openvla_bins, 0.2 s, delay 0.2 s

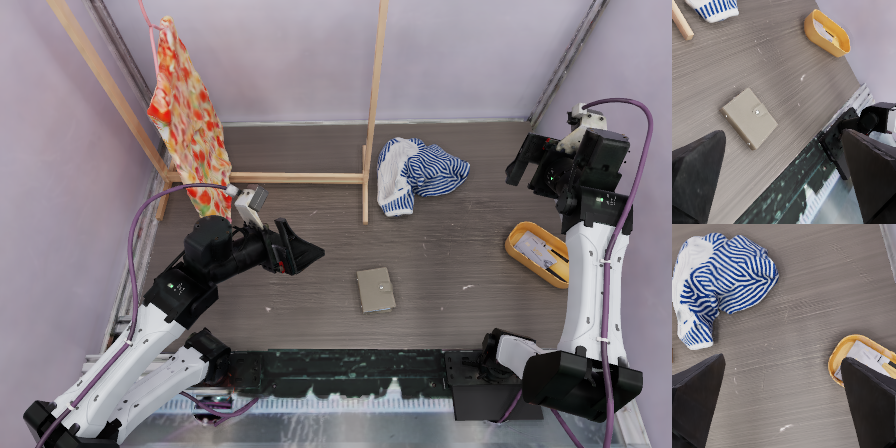R 393 -101 814, 7 -46 88, 97 22 4, 87. L -61 42 784, 77 -36 52, 59 10 -80, 87. Camera 968, -2 -50 -87

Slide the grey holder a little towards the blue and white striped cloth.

109 140 136 112 126 121 255 129 133 142 138 126 140 205
